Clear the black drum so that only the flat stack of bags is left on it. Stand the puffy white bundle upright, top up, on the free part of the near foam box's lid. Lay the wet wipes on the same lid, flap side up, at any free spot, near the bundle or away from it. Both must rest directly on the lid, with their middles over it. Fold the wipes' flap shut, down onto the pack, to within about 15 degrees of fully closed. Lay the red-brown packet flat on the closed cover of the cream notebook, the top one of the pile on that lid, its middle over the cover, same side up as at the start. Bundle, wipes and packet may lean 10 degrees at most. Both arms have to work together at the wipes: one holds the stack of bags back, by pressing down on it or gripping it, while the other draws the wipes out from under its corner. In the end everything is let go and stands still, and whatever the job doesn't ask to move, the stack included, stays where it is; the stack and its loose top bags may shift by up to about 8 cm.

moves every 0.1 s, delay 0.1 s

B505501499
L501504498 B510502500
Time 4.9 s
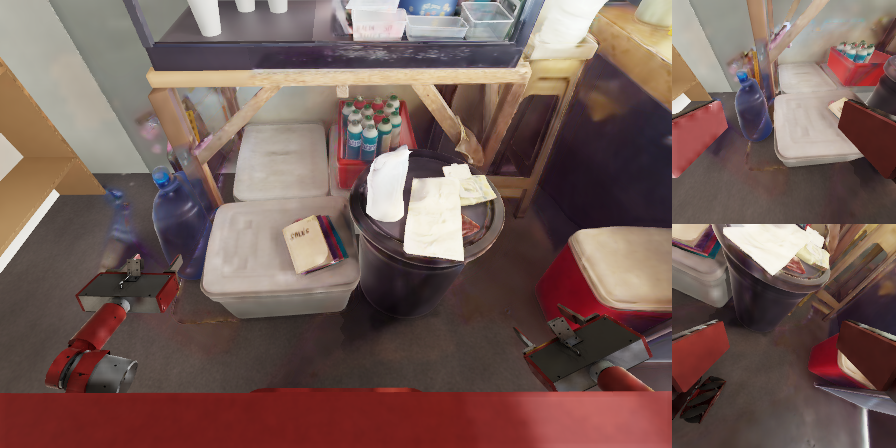C550 R603658316498562579586460533091e638634191 L393658355501537593600502499091e390652211 E500550

L502504498 B515503501
L501503498 B518504501
L501502498 B518504501
L501502498 B518504501
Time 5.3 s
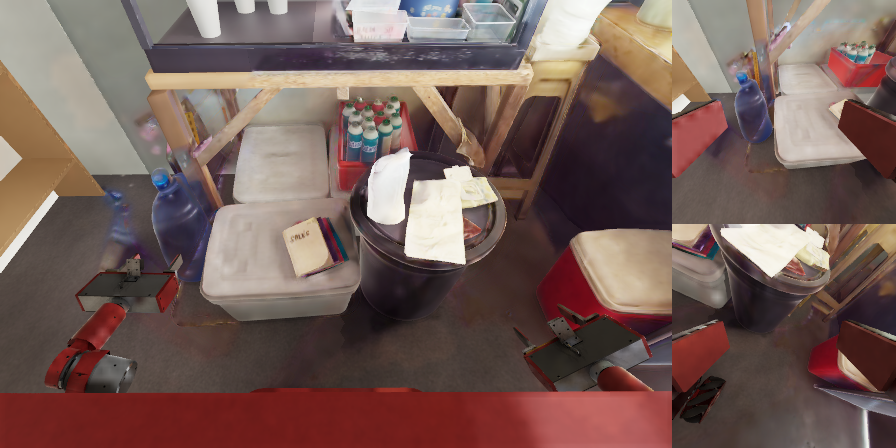C551 R602663314498562579586460533091e638639188 L393663352500537593600502499091e390657208 E500550

L501502499 B518504501
B518505502
B519505502
B519505502
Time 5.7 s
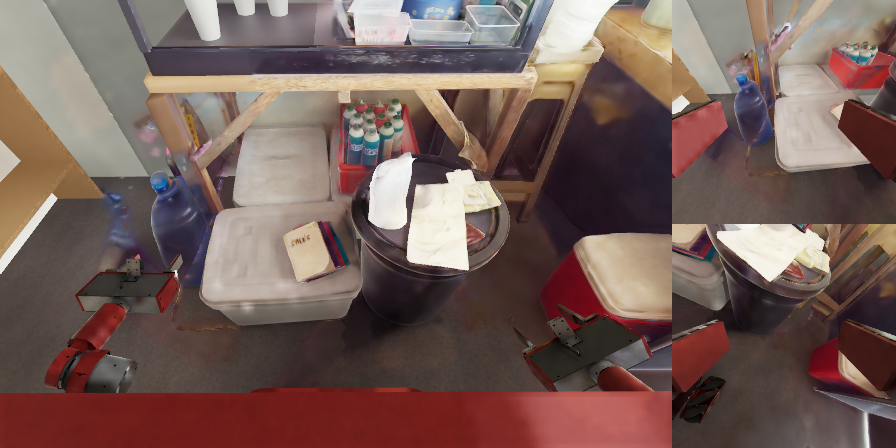C551 R603659317498562579586460533091e639635191 L394659356501537593600502499091e391653211 E500550

B519505501
B519505501
B518505502
B518504502
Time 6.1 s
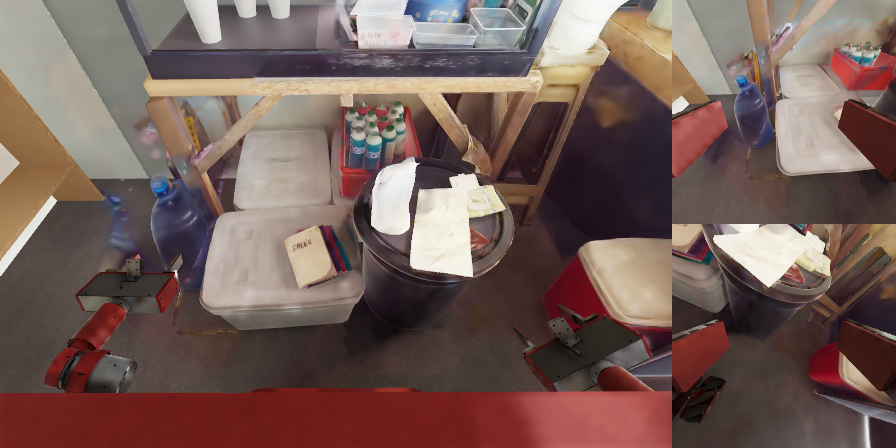C551 R602659316499562579586460532091e636635191 L393659358502537593600502498091e388654213 E500550

B518504502
B518504502
B519505502
B519505502
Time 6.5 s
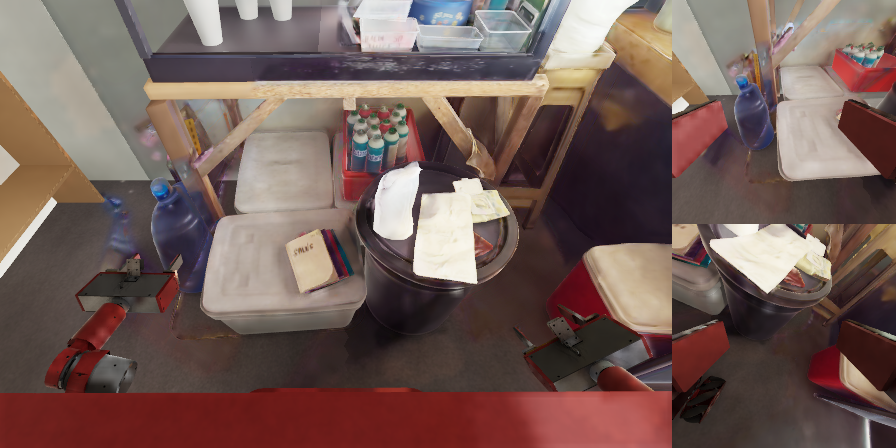C550 R603662316498562578586460533091e639638191 L394661354500537593600502499091e391656210 E500550

B519505501
B519505501
B518504502
B518504502
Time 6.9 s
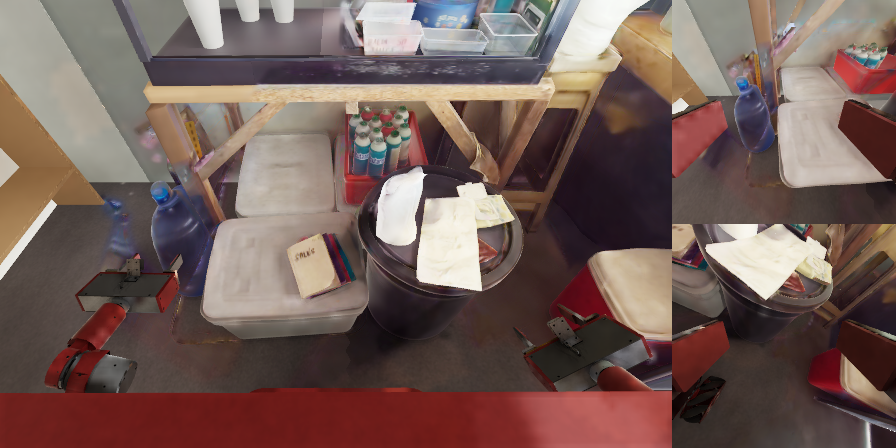C551 R604660317498562578586460533091e640636192 L394659355500537593600502499091e392654211 E500550

B518504502
B518505502
B519505502
B519505502
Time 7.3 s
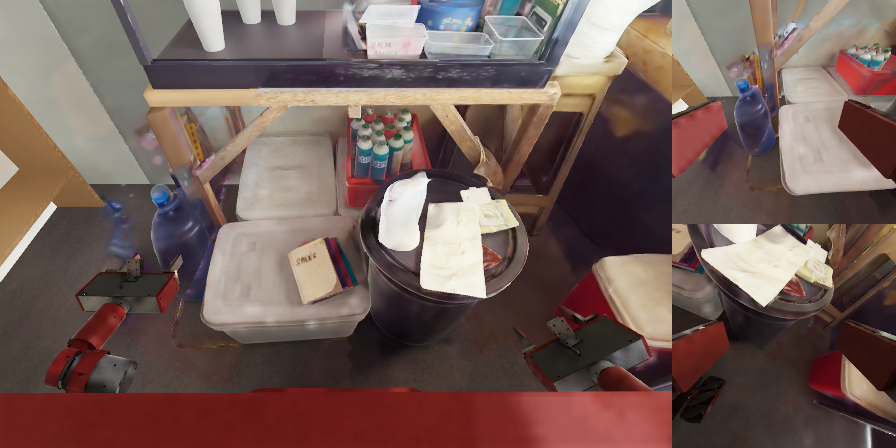C550 R602660318499562579586460533091e637636192 L393659357501537593600502498091e389654213 E500550

B519505502
B519505501
B518504501
B518504502
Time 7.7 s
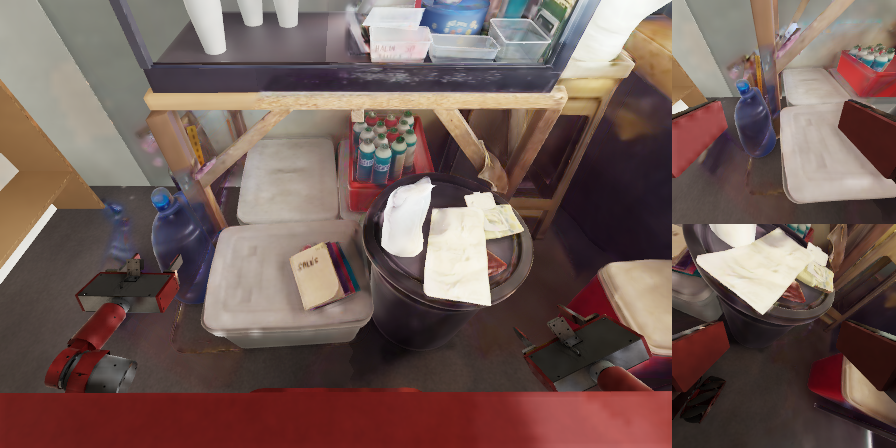C551 R603660316498562578586460533091e638636191 L393660355501537593600502499091e390654210 E500550

B518504502
B519505502
B519505502
B519505502
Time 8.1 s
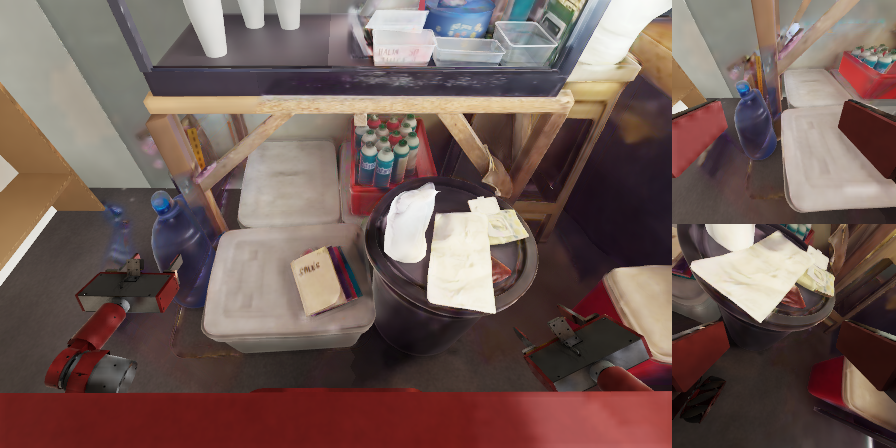C551 R603659316498562578586460533091e639635191 L393659354500537593600502499091e391653210 E500550

B519505502
B518505502
B518504502
B518504501
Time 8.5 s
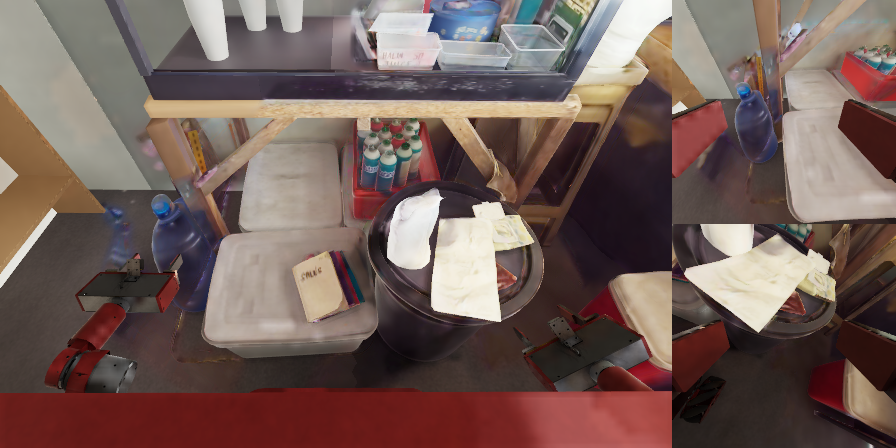C550 R603662319498562578586460534091e640638194 L394661356500537593600502499091e392656212 E500550

B518504501
B519505501
B519505502
B519505502
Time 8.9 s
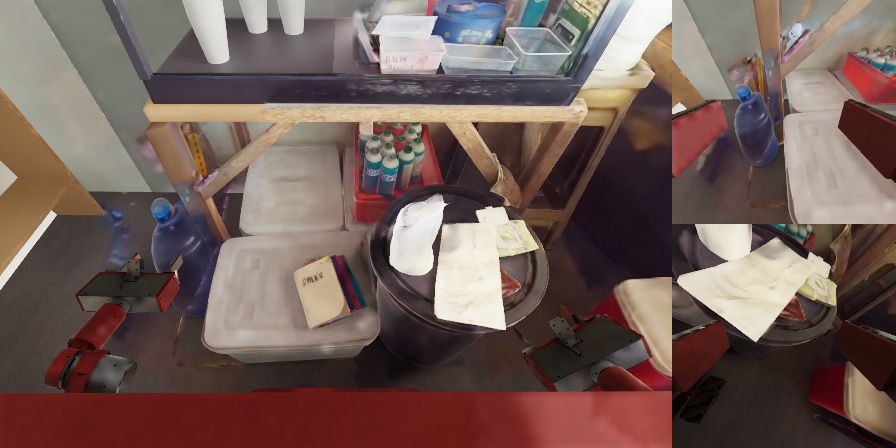C550 R606659318499562579586460533091e641635193 L397659358501537593600502499091e393653214 E500550

B519505502
B519504502
B518504502
B518504502
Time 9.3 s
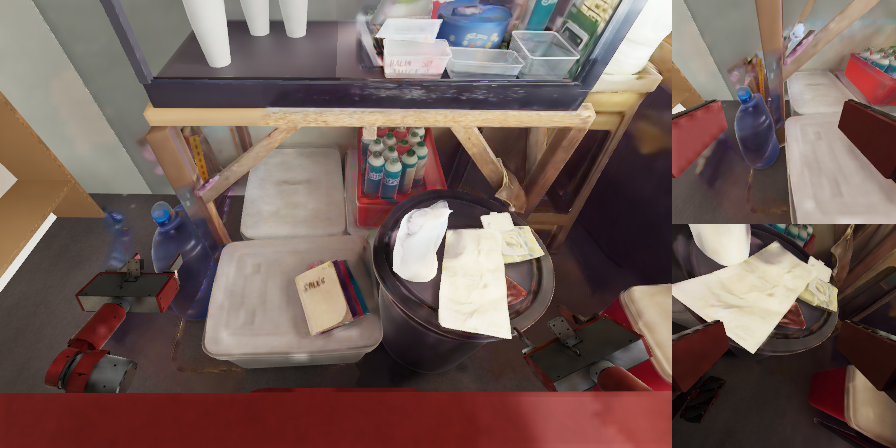C551 R604660318498562578586460533091e640635193 L395659357501537593600502499091e392654213 E500550

B518505502
B518505502
B519505502
B519505501
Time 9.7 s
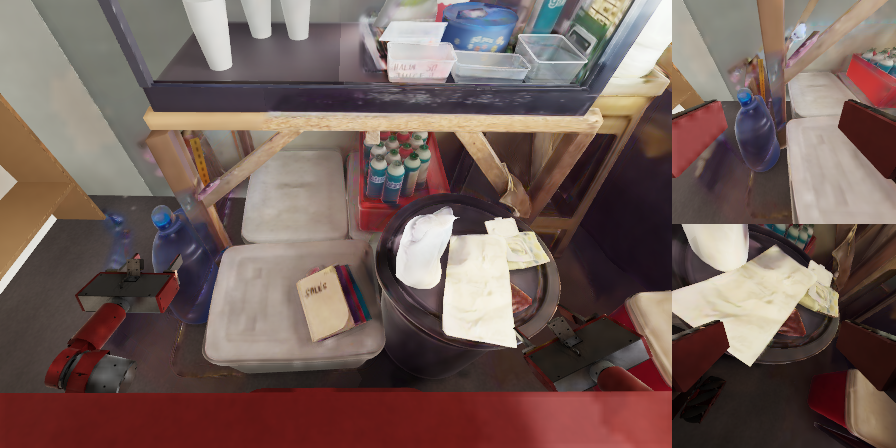C550 R604659317498562578586460533091e640635192 L395658356500537593600502499091e392653211 E500550

B519504501
B519504502
B518504502
B518505502
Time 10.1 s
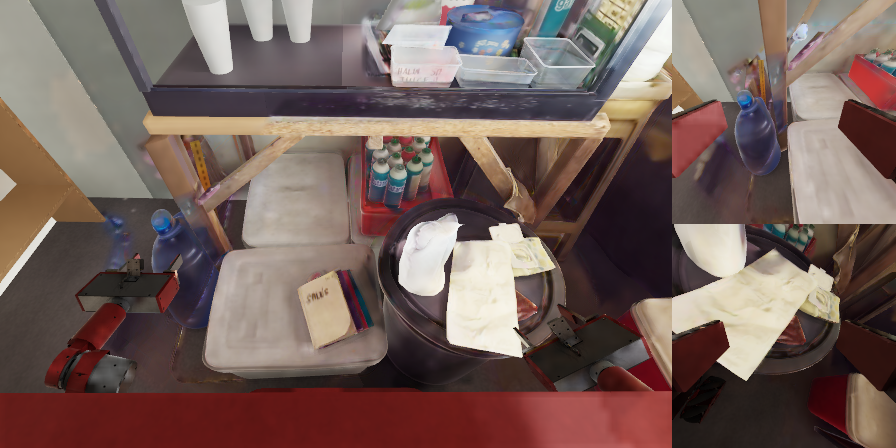C550 R607657321498562578585460534091e644633196 L397657357500537593600502500091e395651213 E500550

B518505502
B514504501
B509503501
hold
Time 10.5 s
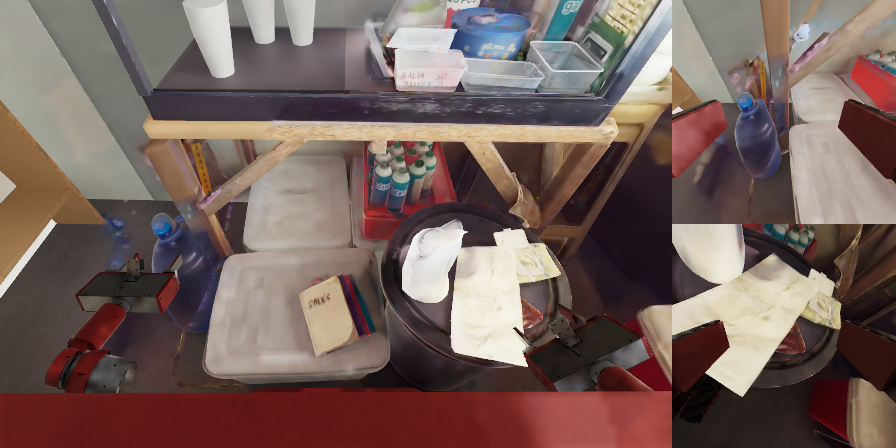C550 R606662319498562578586460533091e642638194 L397662358500537593600502499091e394656213 E500550

hold
hold
hold
L506503503499501499500e502502504
L524512510496503497500e510505516
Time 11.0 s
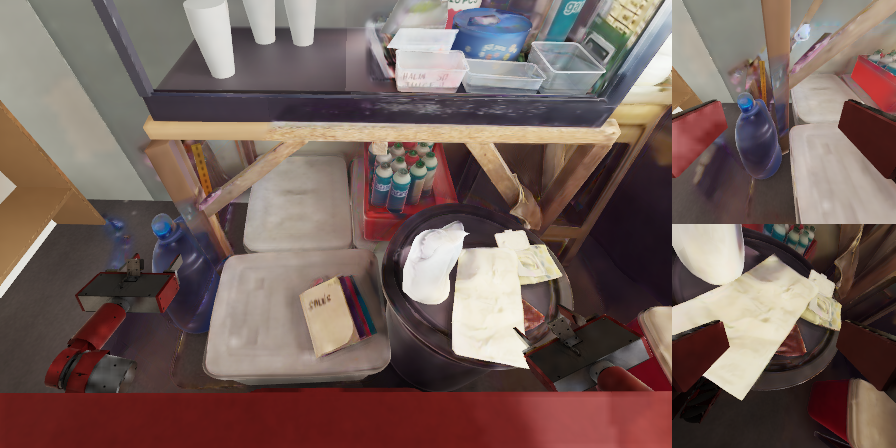C550 R606662319498562578586460533091e642638194 L397662357501538593600501499091e395657215 E500550

L550520519492506494500e521508531
L578521526488511492500e532509547
L605515528487517492500e540507560
L630501526487523493500e546501569
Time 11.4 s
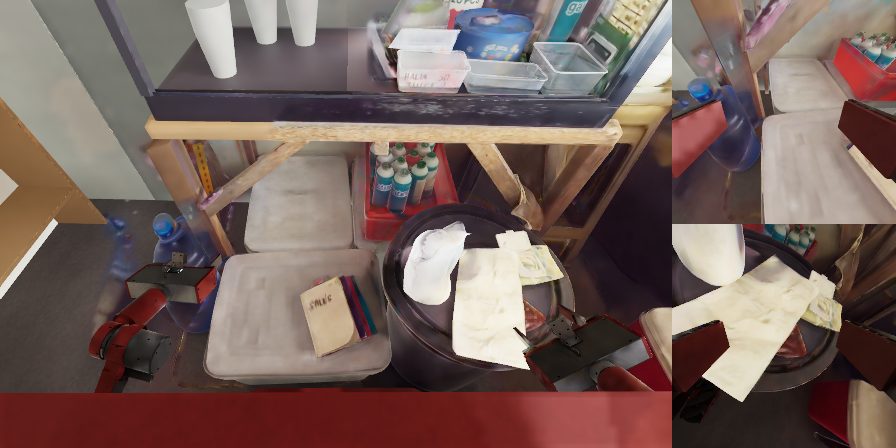C550 R606662319498562578586460533091e642638194 L423671365516551585599492486091e405659229 E500550

L644485516488529496500e549493575
L651466503491535499500e552483578
L645451488494538503500e553473576
L629443473497538507500e551465571
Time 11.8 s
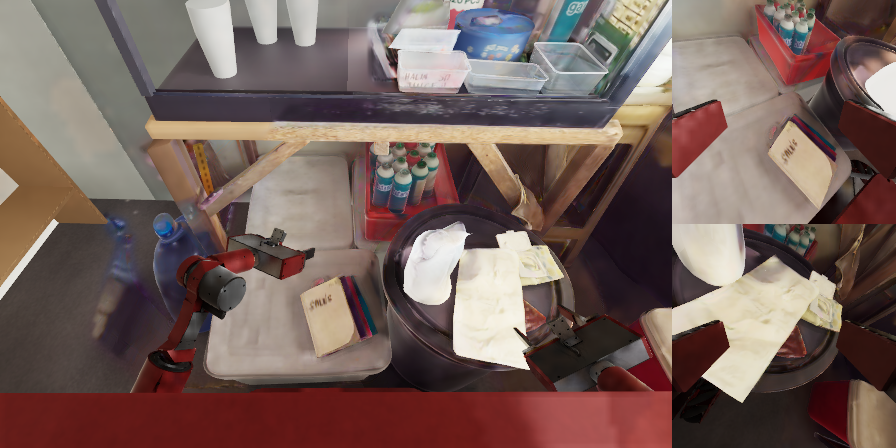C550 R606662319498562578586460533091e642638194 L485665369552563558582483445091e425654259 E500550

L608441463501537510500e546460562
L582447459503534512500e540459551
L557457462504528512500e533462538
L537469470504521510500e524470526
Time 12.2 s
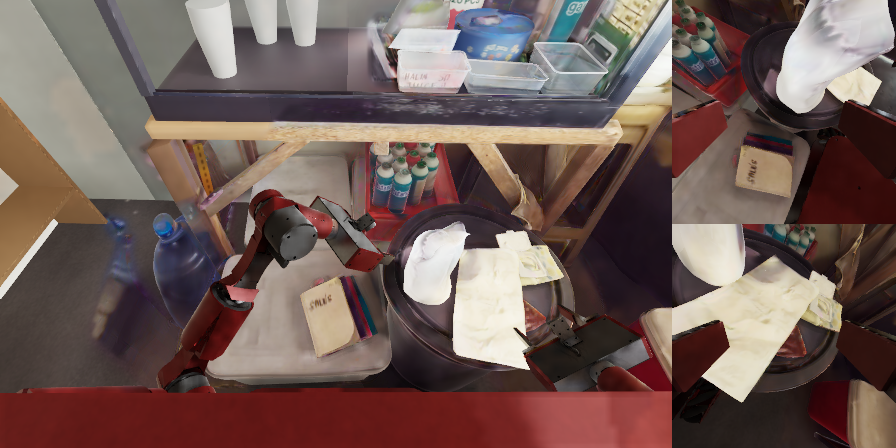C550 R606662319498562578586460533091e642638194 L527643353563573527545494411091e443639283 E500550

L520481482503512506500e514482514
L507493494502504502500e505494505
hold
hold
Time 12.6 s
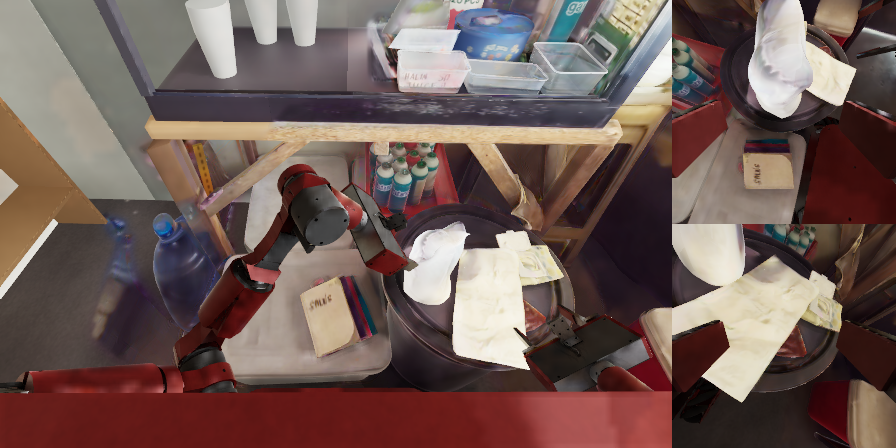C550 R606662319498562578586460533091e642638194 L535635347561577520530500405091e450631290 E500550

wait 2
L504501501e502498501
L515502505500501500500e506493504
L528504510500502500500e512486507
L537506512500503500500e517481508
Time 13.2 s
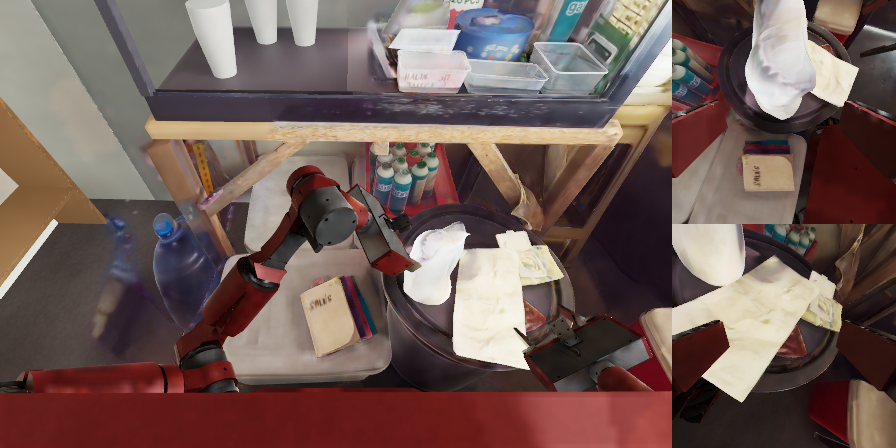C550 R606662319498562578586460533091e642638194 L539638348561577519529500404091e451630291 E500550

L540508511500503500500e518479508
L540507509500503499500e518478508
L536507507500503499500e517479506
L528506505e514482505
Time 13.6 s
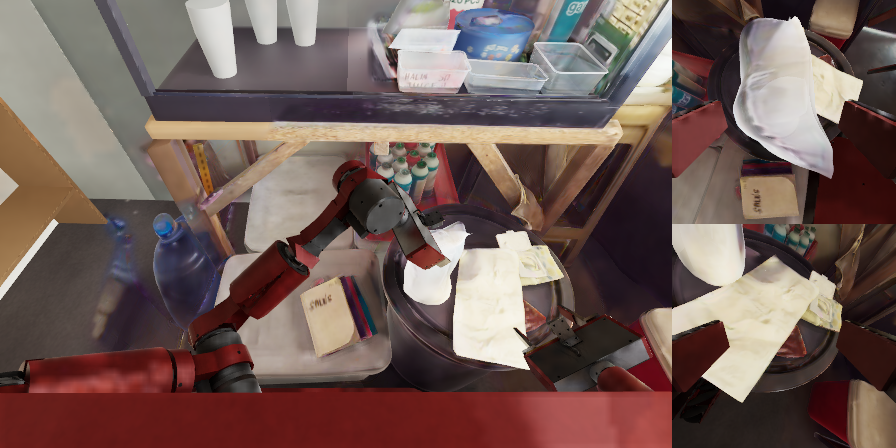C550 R606662319498562578586460533091e642638194 L556641353562577516525500403091e458622294 E500550

L517503502e509488503
L506501501e504495501
hold
hold
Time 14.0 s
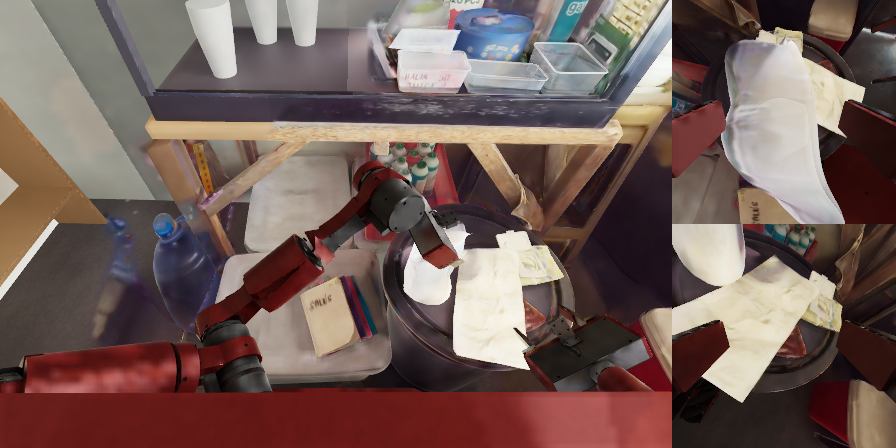C550 R606662319498562578586460533091e642638194 L562643354562577515524500403091e461617295 E500550

hold
hold
L500500500500501500460
L500500500500501501460
L500500500500500500460
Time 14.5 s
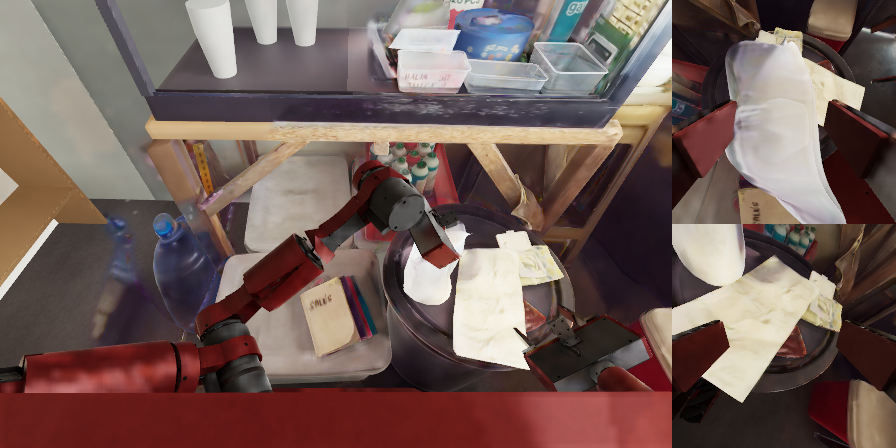C550 R606662319498562578586460533091e642638194 L562642354562577515523500403062e462617295 E500550

L500500500500500500460
L500500500500500500464
L500499500500500500477
L500501500500500500479
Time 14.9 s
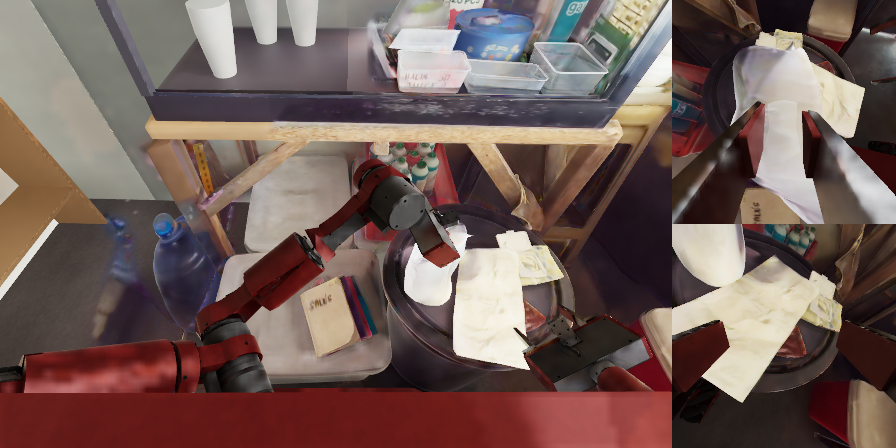C550 R606662319498562578586460533091e642638194 L562642354562577515523500403021e462617295 E500550

L500500500500500500480
L500500500500500500480
hold
L500493500
L499485500
L492475502500497500490
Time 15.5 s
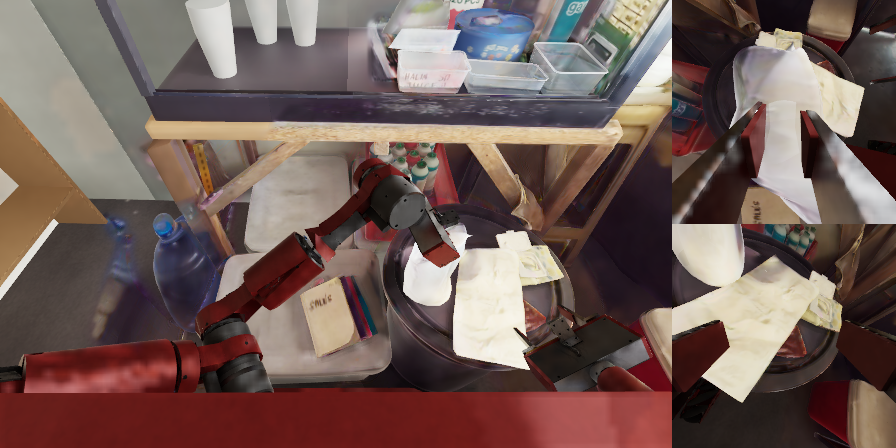C550 R606662319498562578586460533091e642638194 L562641354562577515523500403020e462617296 E500550

L485468505500494500490
L472466510500489500490
L462468513500485500490
L459469514501484500490
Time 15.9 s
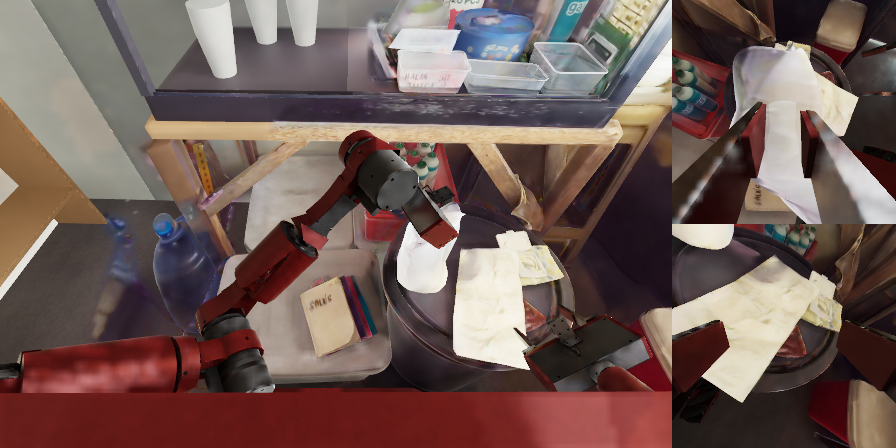C550 R606662319498562578586460533091e642638194 L553626356560576523535500406020e462615297 E500550

L458470514500484500490e492501507
L461472513500485500490e494498508
L463474513501486501490
L474480509500490500482
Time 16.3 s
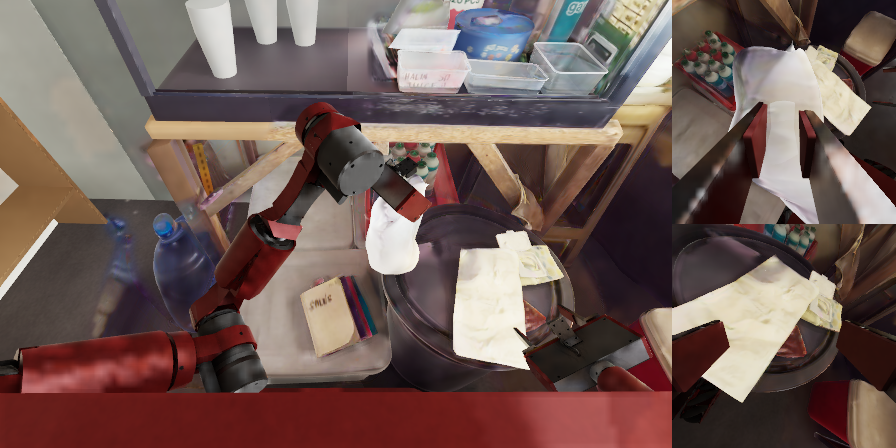C550 R606662319498562578586460533091e642638194 L535614362553577536557500418018e459616299 E500550

L482487506500493500483
L491494504500497500483
L498498501
hold
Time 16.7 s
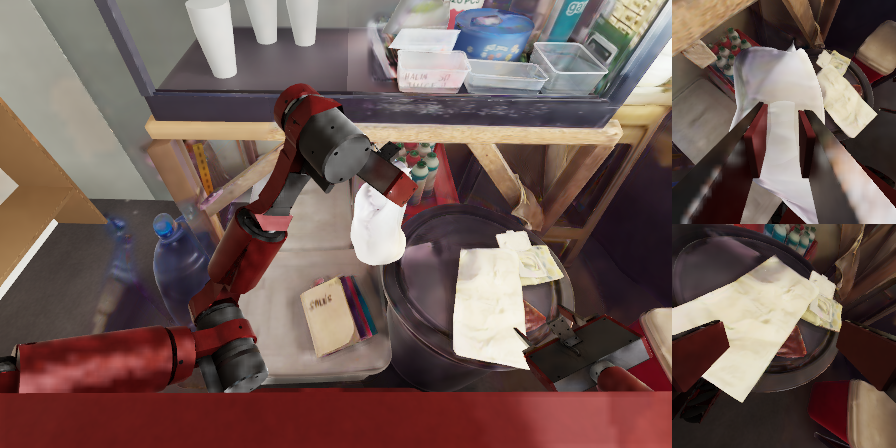C550 R606662319498562578586460533091e642638194 L529609364549577541564500423018e458615300 E500550

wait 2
L495512506e494507500
L478542521497500499490e477523499
L453578536495499499490e455541496
L426605545495496499490e435553490
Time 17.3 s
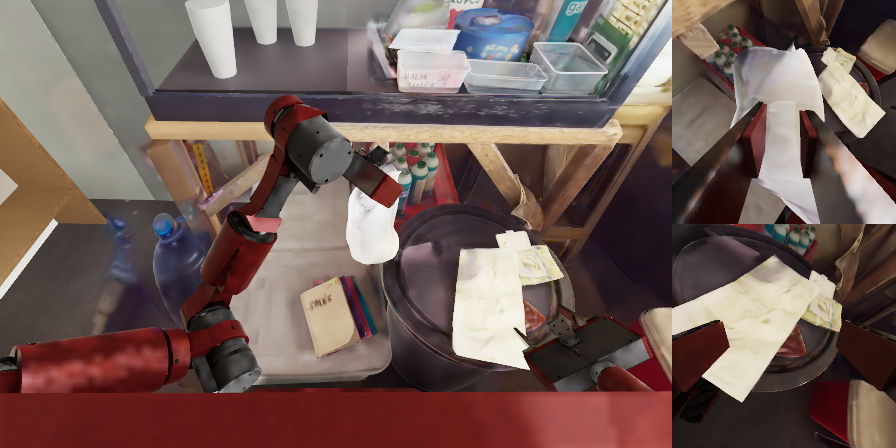C550 R606662319498562578586460533091e642638194 L522620371551577540563498423020e451621300 E500550

L399620546496493498490e420557481
L378617540498491499490e414551472
L424566519499494500490e450527482
L419557512501494501490e451521479
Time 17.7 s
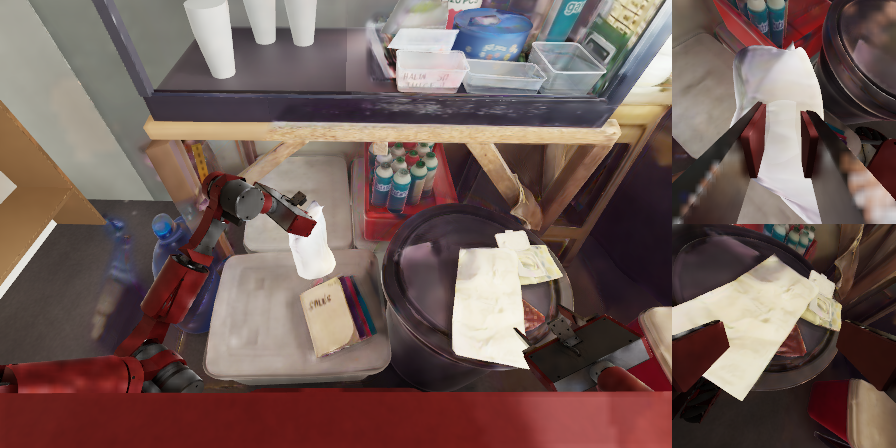C550 R606662319498562578586460533091e642638194 L481666388548578540570493429020e420641292 E500550

L389564517505492502490e435523471
L384561510504490504490e437518470
L428532504503494503490e462509481
L473511500e486503493
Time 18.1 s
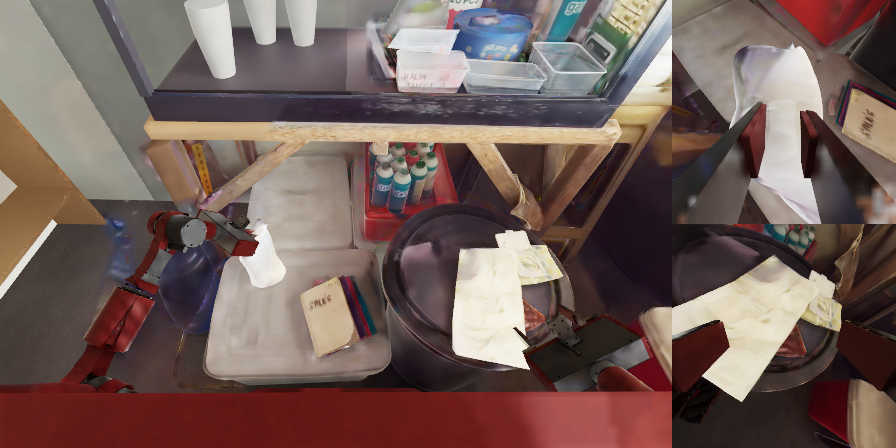C550 R606662319498562579586460533091e642638194 L441688393541577549577499437020e399649282 E500550

L496502500
hold
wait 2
R499501500497492500500 L500500500500500500540
R499501499493484499500 L500500500500500500540
